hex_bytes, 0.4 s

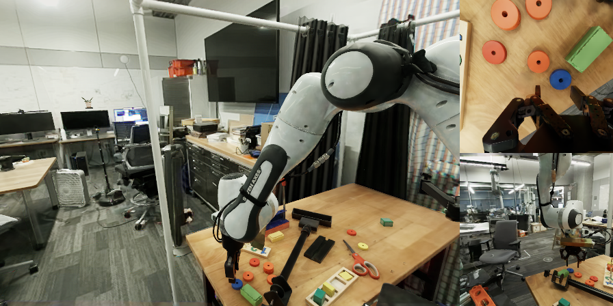R 3 569 620, 2 100 1, -21 1 -98, 48. Camera 603, -1 24 97, 100 2 0

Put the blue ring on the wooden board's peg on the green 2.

80E8138907EC7FE81A64F
